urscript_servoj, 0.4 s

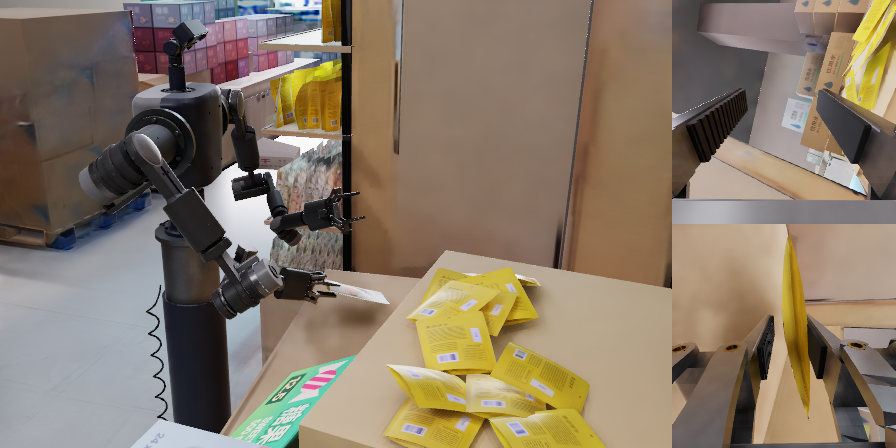R joints -55 86 -10 -91 -35 56 -2, 402 93 93, 71 61 -36, 31 18 93, 27. L joints -90 -61 159 -103 121 53 -47, 474 129 349, 82 -45 37, 25 -30 -92, 65. Camera 615 -1772 988, -10 93 -34, 99 11 0
servoj([-0.9586, 1.5058, -0.1670, -1.5964, -0.6160, 0.9731, -0.0285]) # right
rq_move(165) # right
servoj([-1.5715, -1.0652, 2.7813, -1.7953, 2.1191, 0.9309, -0.8167]) # left
rq_move(35) # left

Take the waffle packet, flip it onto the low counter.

servoj([-0.9702, 1.5069, -0.1822, -1.5505, -0.6572, 0.9460, 0.0176]) # right
rq_move(178) # right
rq_move(31) # left
